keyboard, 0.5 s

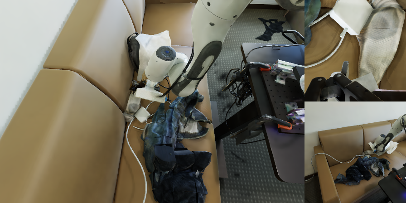R -67 689 385, -35 94 3, -93 -35 8, 89. Camera 789, -1 89 45, 100 1 0

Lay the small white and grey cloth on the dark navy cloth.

> a20 f56 s3 k1 x1
